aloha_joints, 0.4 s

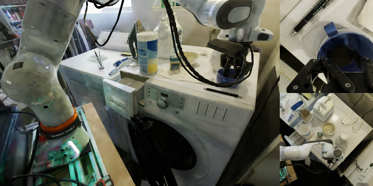R joints -5 35 -15 -84 10 123 -7, 700 -212 32, 6 -3 -100, 28 96 -1, 48. Camera 89 -482 354, 38 73 -57, 86 -51 -8
[-0.092, 0.616, -0.257, -1.457, 0.183, 2.144, -0.116, 0.58]

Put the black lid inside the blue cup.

[-0.089, 0.606, -0.253, -1.492, 0.190, 2.169, -0.118, 0.73]
